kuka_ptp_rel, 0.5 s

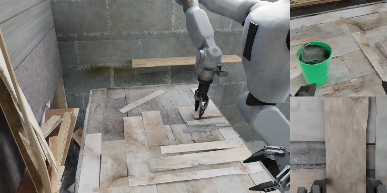R joints 45 70 -104 128 -8 -12 -53, 256 -65 14, 6 1 -100, -8 100 0, 55. L joints 138 -58 -94 -125 -51 21 34, 276 450 155, 79 -21 -58, -24 -97 3, 90. Camera 581 867 639, -6 -87 -49, -100 6 1

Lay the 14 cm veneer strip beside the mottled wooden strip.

R: PTP_REL {A1 0.05, A2 -0.09, A3 0.00, A4 -0.03, A5 -0.04, A6 -0.01, A7 -0.03}
R: GRIP(70.3)
